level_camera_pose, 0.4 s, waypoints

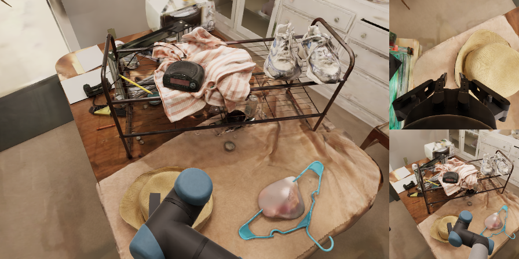R -64 731 223, -22 97 -2, -6 1 100, 34. Camera 872, 0 77 64, 100 0 0
R484683306478597498494501600034

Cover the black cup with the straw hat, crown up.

R487666303479598498494500600050
